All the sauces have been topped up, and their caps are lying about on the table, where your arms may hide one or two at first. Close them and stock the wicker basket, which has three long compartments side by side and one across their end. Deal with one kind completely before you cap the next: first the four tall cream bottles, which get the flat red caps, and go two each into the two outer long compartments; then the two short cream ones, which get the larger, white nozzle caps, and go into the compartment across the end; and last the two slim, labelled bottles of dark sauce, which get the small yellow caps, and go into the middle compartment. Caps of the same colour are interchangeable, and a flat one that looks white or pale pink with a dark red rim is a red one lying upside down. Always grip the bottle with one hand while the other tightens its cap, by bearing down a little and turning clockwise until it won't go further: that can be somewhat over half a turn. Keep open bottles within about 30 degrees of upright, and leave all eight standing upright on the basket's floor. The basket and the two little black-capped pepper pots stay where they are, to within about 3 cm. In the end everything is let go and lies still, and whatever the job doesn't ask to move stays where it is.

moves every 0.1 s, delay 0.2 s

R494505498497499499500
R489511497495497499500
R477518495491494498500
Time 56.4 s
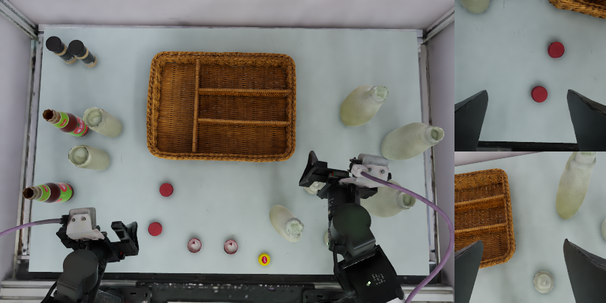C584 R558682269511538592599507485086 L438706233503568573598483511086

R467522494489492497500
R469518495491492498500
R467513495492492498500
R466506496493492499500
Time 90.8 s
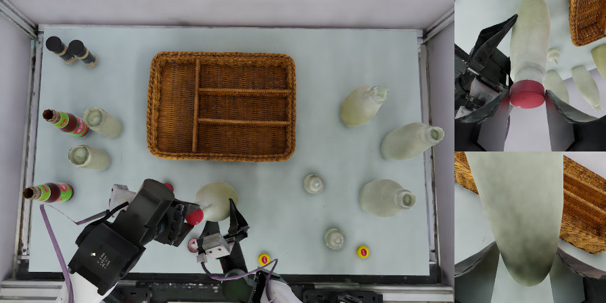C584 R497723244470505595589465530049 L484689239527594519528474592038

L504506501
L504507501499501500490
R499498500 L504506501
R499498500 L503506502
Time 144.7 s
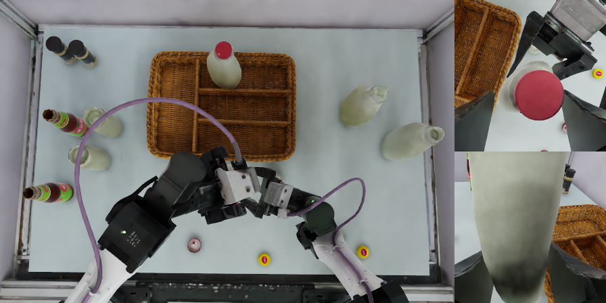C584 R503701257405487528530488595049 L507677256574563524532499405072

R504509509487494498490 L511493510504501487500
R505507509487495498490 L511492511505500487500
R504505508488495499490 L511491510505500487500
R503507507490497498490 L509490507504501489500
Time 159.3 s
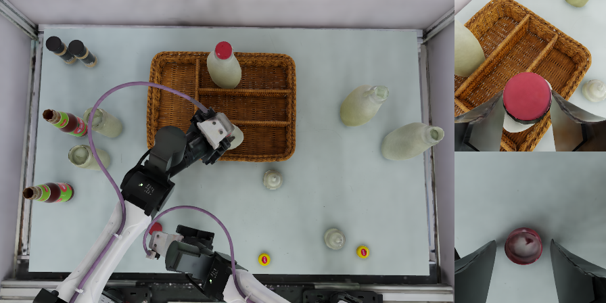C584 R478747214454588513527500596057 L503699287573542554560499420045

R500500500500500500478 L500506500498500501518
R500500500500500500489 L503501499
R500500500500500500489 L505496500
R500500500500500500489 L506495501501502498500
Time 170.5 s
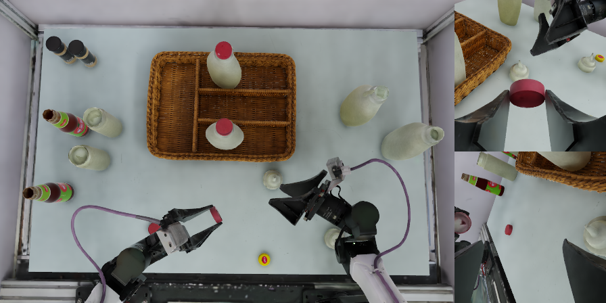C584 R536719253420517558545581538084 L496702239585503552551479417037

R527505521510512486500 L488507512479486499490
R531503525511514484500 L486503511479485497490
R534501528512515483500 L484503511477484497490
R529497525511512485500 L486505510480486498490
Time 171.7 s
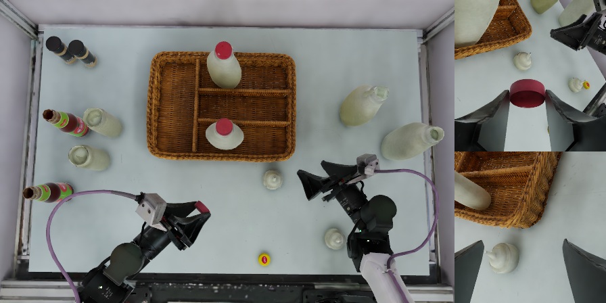C584 R559726269455529584583548528084 L488696243568527568568442455037

R533495524507512484500 L485504504482486499490
R538492526508514482500 L484500504481484498490
R542491527508515480500 L482503503479483498490
R535489524508512483500 L484504503482485499490
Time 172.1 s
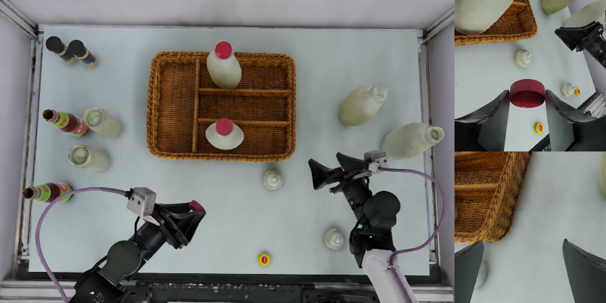C584 R567727274468531589591535521084 L485695243562536570570435471037

R539486527509513482500 L483502503481484498490
R541486528509514481500 L482506502478483499490
R542484531509515480500 L481504501475480498490
R540481532510514481500 L480502500474479498490
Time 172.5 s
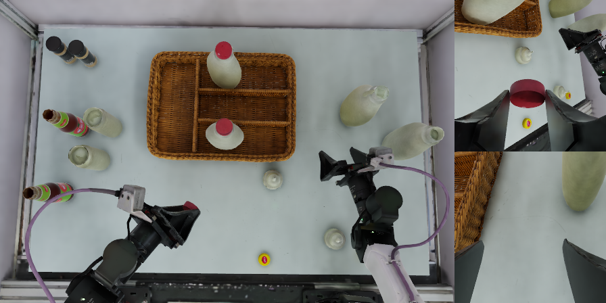C584 R577729280485533593598518510084 L482691243554547570570429493037

R533480527509511484500 L479504497472478498490
R526480523509509487500 L478506496471478499490
R519481516508506491500 L478507495471477499490
R514481513507504494500 L479508493471478499490
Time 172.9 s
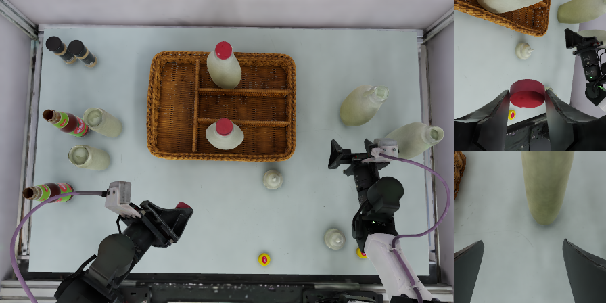C584 R584729285496532595600506502084 L478687242546557567566427517037

R510481510507503496500 L479508491471477500490
R509481510507502497500 L479507491471477500490
R508482510506502497500 L479507490472477500490
R508482509506502497500 L479507489472477500490
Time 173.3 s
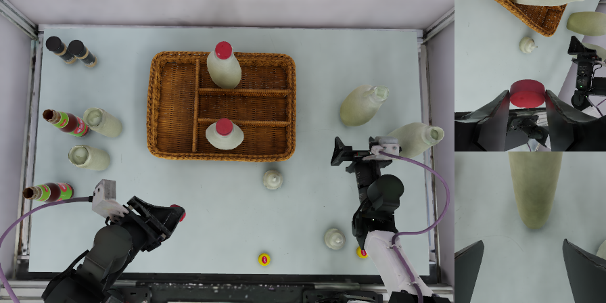C584 R586729286499532595600503500084 L475684241538571560558432544037

R506484508505502498500 L479507487471478500490
R504489505504501498500 L481505487471478500490
R502494502 L486509489477483501490
R501497501 L488509487478485501490
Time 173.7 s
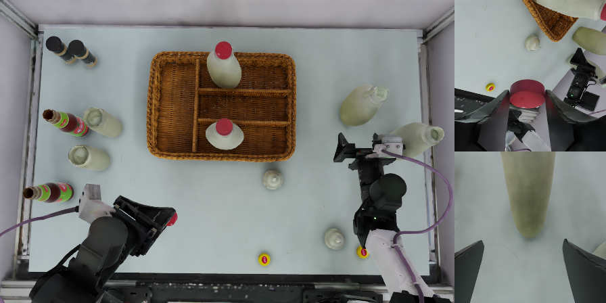C584 R587725288501527596600501499084 L470681239529582550546442568037

L489509487480486501490
L490505490481487500490
L490504493482487500490
L491504493482487500490
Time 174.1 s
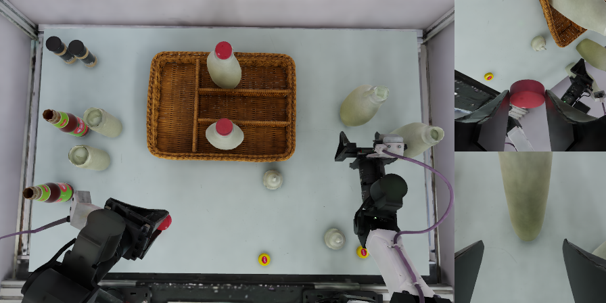C584 R588724289501526596600500499084 L468679237525588541536453580037

L492505494484489501490
L493505494486490501490
L494506495488491501490
L494507496490493501490
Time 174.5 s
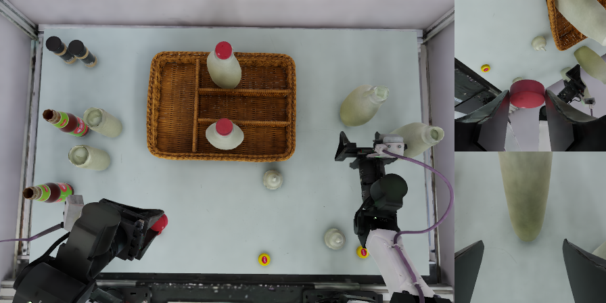C584 R588724289501526596600500499084 L467677237523591534527460588037

L495508497492495502490
L496509498493497502490
L497509498494497502490
L497509499494498502490
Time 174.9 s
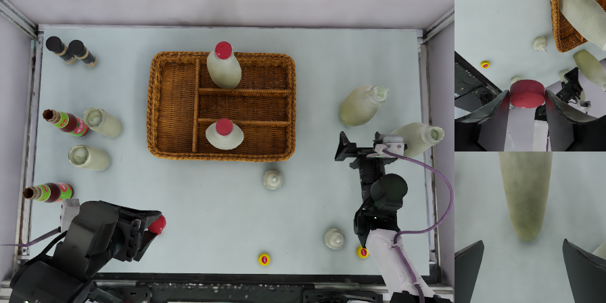C584 R588724289501526596600500499084 L466677236522592532524463590037

L497509499494497502490
L497508499495498502490
L498505499497499501490
L498502499
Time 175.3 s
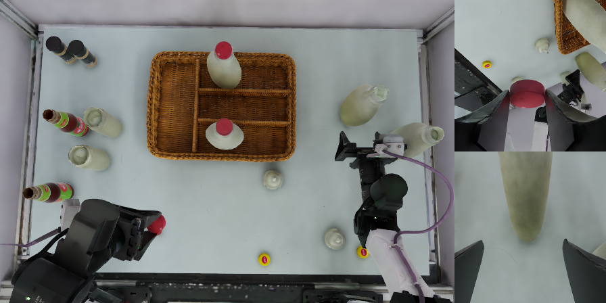C584 R588724289501526596600500499084 L466679236521594528523467592037

hold
hold
hold
hold
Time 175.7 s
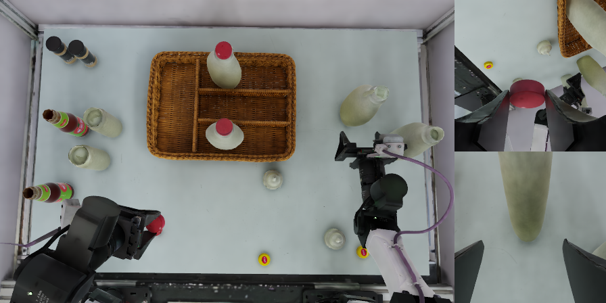C584 R588724289502525597600500498084 L465679236520594527522468592037

R502495502504503499500
R505489504508506498500
R502494504510507497500
R497502503510507496500
R492512501508505497500
R490520499505504497500
R493519502504503498500
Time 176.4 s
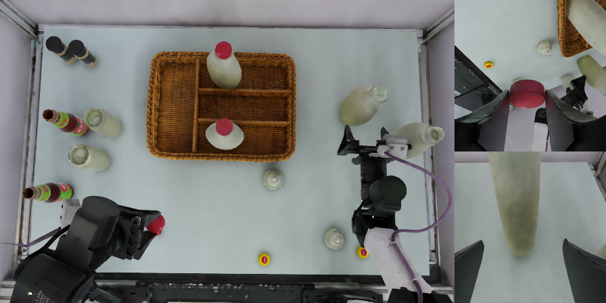C584 R588720292508515599600497493084 L465679236520594527522468592037

R496515506504501498500
R498513512503499499500
R500509518503497500500
R500501525505495500500
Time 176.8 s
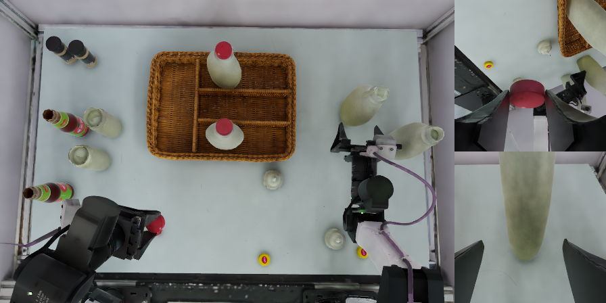C584 R587725294509512599600496491084 L465679236520594527522468592037

R500497527506494501500
R500499519504495501500
R499503515503494502500
R497504512502494502500
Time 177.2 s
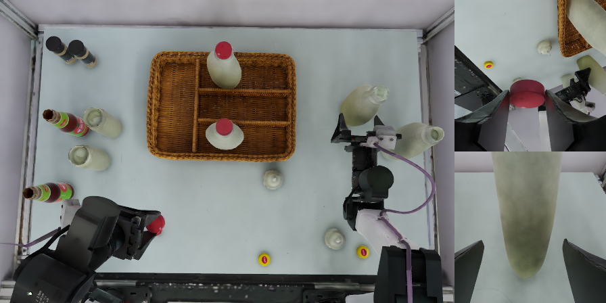C584 R588724302506507600600497494084 L465679236520594527522468592037

R498505512502494502500
R498506510501495502500
R497506508501496502500
R497506508501496503500
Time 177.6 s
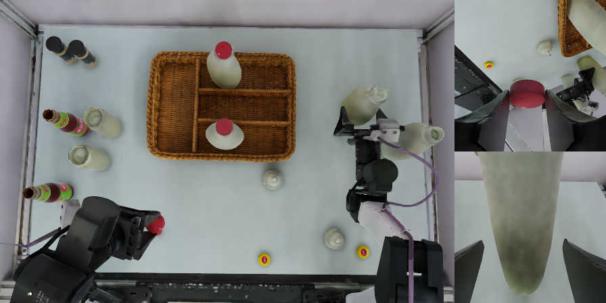C584 R589724306503505600600497497084 L465679236520594527522468592037

R498506508501496503500
R499506508501497503500
R499507505501497503500
R498507502500498502500
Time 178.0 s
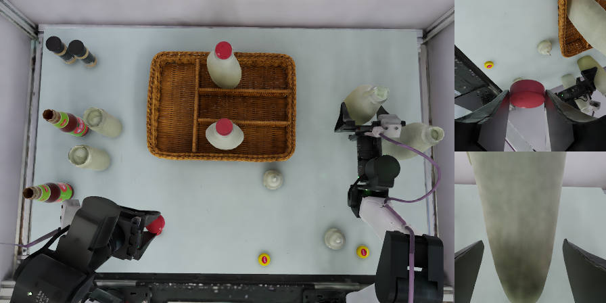C584 R589723309500503600600498500084 L465679236520594527522468592037

R497507500
R497507500
R497507500
R497507500
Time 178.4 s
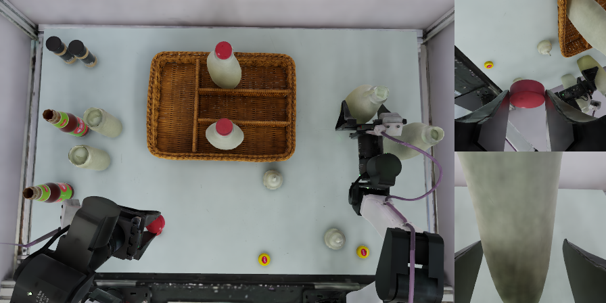C584 R589723309499502600600499501084 L465679236521594527523468592037

R498507500
R498505500
R499502500
hold
hold
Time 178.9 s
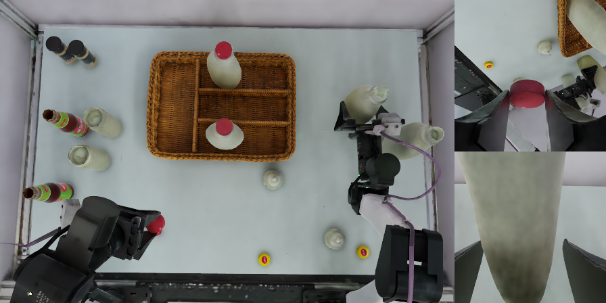C584 R589725309499503600600500501084 L465679236521594527523468592037

hold
hold
hold
R500501499500500500460
R500500500500500500460
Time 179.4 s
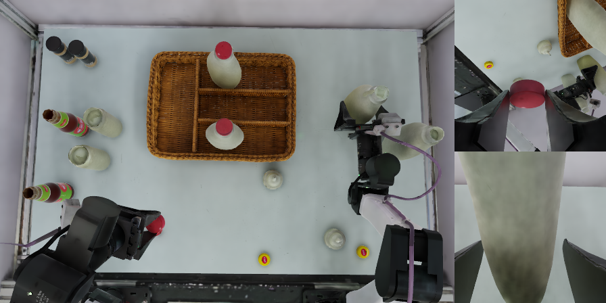C584 R589725309498503600600500502084 L465679236521594527523468592037

R500500499500500500460
R500501499500500500480
R501501500500500500482
R500501500500500500484
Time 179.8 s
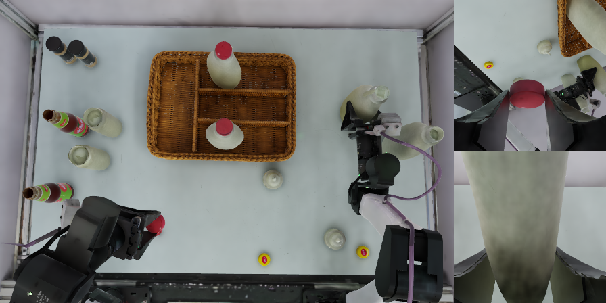C584 R588725309498503600600500502046 L465679236521594527523468592037

R500501499500500500485
R500501500500500500485
R500493500
R500486500
R500469500
R500451500
R500435500
R501418502504500500490
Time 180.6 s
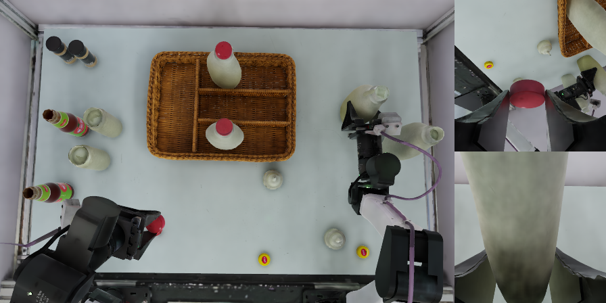C584 R588725309498507600600501502045 L465679236521594527523468592037

R501420505509500499490
R501421507514500498490
R501427508518500498490
R501426508518500498490
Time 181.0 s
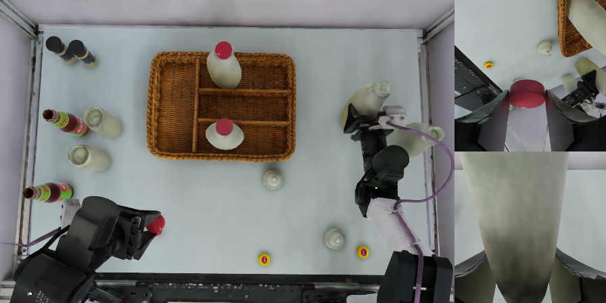C584 R588721307498519598600503502045 L465679236521594527523468592037

R501424509519500498490
R502421510521500497490
R502418511523500497490
R502416511524500497490
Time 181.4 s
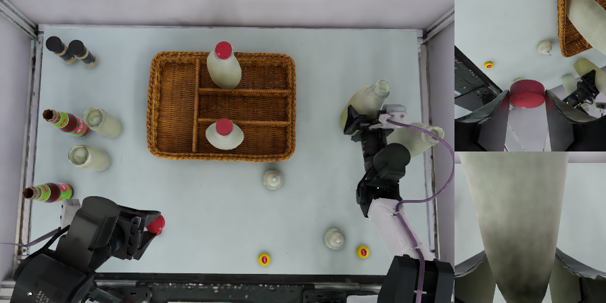C584 R588724306498524597600503501045 L465679236521594527523468592037

R502415512524500497490
R502415511524500497490
R502418511524500497490
R501424507520500498490
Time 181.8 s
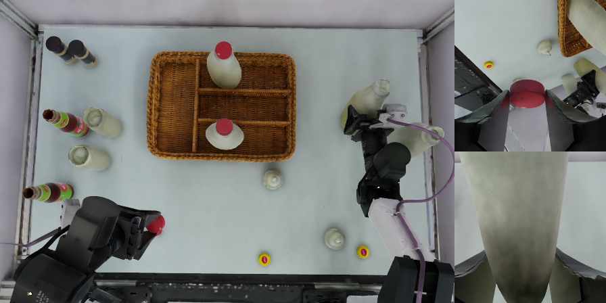C584 R588717307498519598600503502045 L465679236521594527523468592037

R501446504515500498490
R500470502509500499490
R500491501504500500490
R500503500
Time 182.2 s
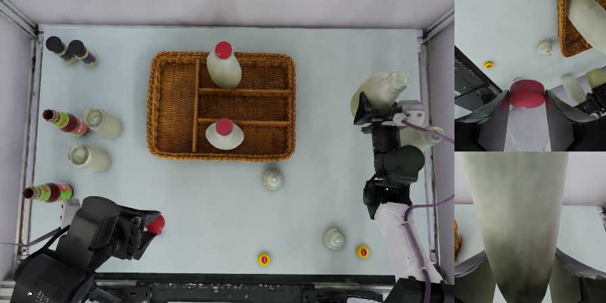C584 R589700309498505600600501502045 L465679236521594527523468592037

R500504500
R500504500
R500504500
R500504500
R500504500
R499504500
R499505500
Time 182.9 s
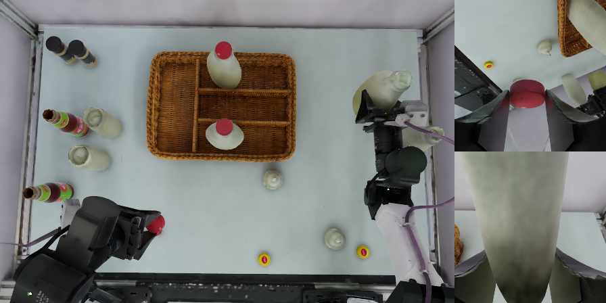C584 R589699309498504600600501502045 L465679236521594527523468592037

R499507500
R499508500
R500509500
R499510500
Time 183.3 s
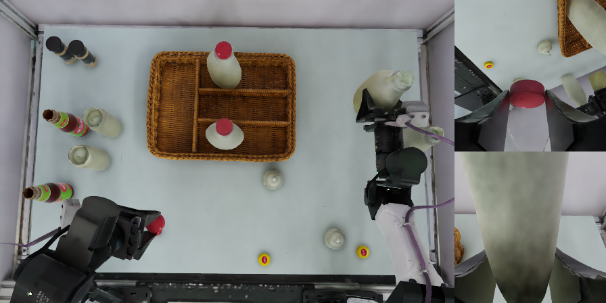C584 R589698310498502600600501502045 L465679236521594527523468592037

R500509499
R500507499
R499505499
R499503499
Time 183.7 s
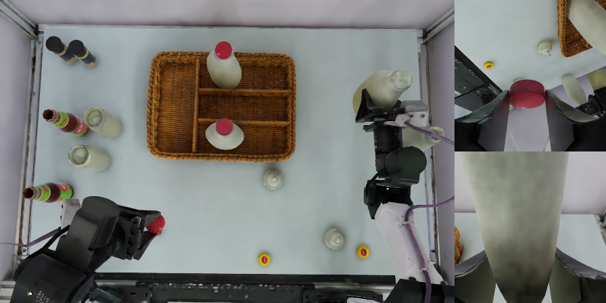C584 R589700310498503600600501502045 L465679236521594527523468592037

R499502499
R500502499
hold
hold
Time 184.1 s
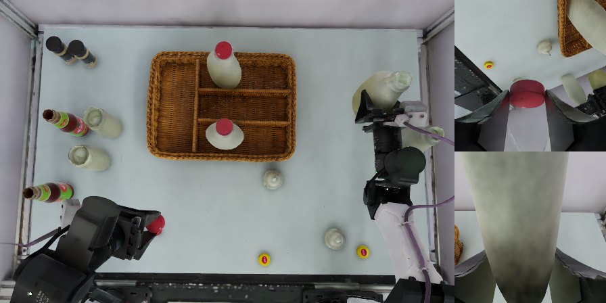C584 R589700309498504600600501502045 L465679236521594527523468592037

hold
R494499496500500499490 L504500501499498500490
R489497492501499498490 L507500503499496500490
R478494483501497498490 L516499505498495500490
R468485476503496497490 L524499506498495500490
R469475478506496497490 L524498507499496500490
R467464477509496496490 L521497506500496501490
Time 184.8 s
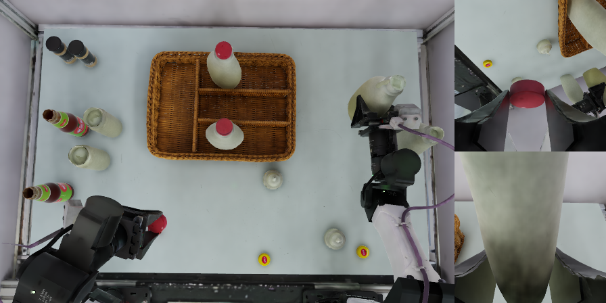C584 R585707306496509599600502504045 L469680236521594525521470593037

R469463476509496496490 L518495507501496501490
R468469472508497495490 L521494507502496501490
R477475478507498496490 L516495506501497501490
R475477478506497496490 L511497505501497501490
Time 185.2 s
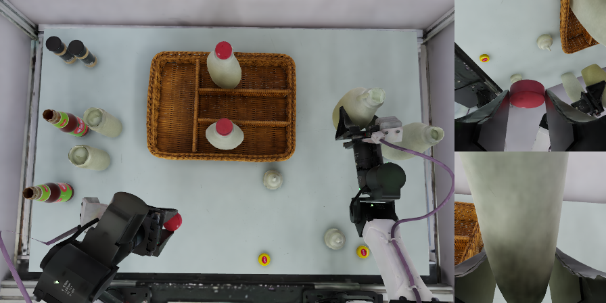C584 R574702298490506599599500510045 L475680237521595524521472594037

R475479477506498496490 L508496505502497501490
R472480472506497496490 L508496503502498501490
R478480478506498496490 L508495503
R475480477506497496490 L505495504502498501490
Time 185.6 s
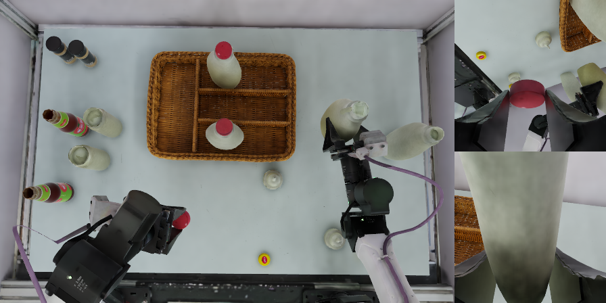C584 R565699291485504599599497515045 L478680237520595524520472594037

R476482477506498496490 L503496504502498501490
R473485471505498496490 L502496503502498501490
R478486477505498497490 L501496503502498501490
R478486477505497497490 L501496503
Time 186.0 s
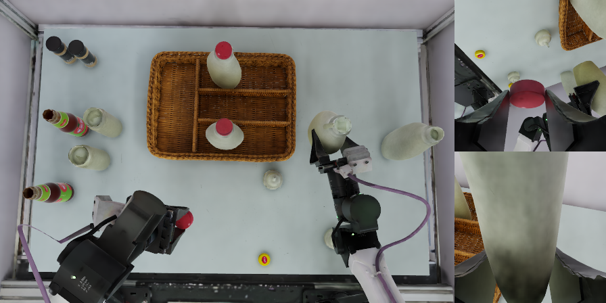C584 R555697284478500598598495522045 L479680237521595524520472594037

R479489476505498497490 L501497502
R475492472505498496490
R479491477504498497490
R477488477506497497490
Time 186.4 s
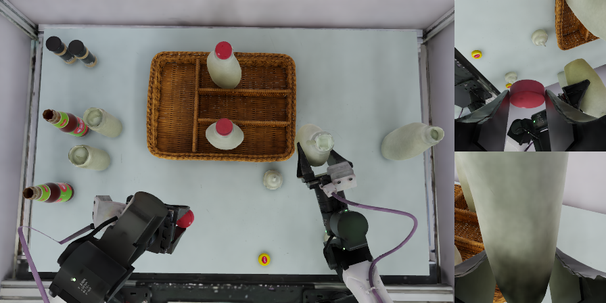C584 R546696277473498596596493527045 L480679238520595526519470594037

R479488477506498497490
R475491473506498497490
R479491478506498497490
R478490478507496498490
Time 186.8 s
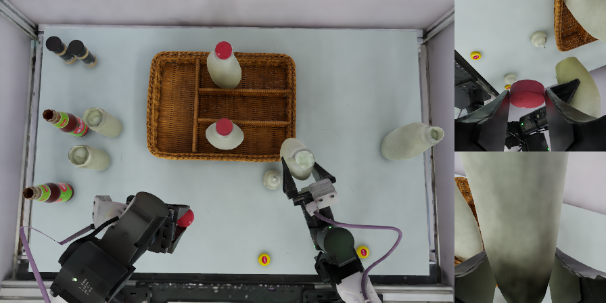C584 R537695269466497594594490533045 L480679238519595526519470594037

R479490479507497499490
R475491475508496499490
R478489479507496500490
R476494481507495499490
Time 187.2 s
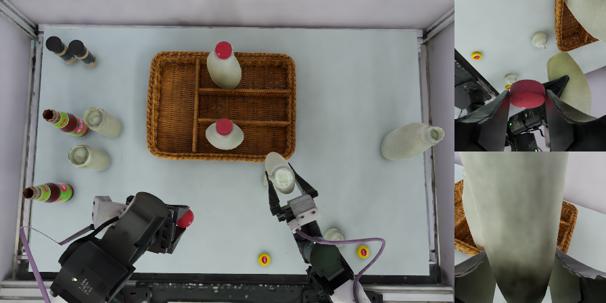C584 R526697260457496590590487542045 L479679238519595526519471594037

R477500485507496499490
R472507484506496498490
R475510488504496497490
R475516491503496495490
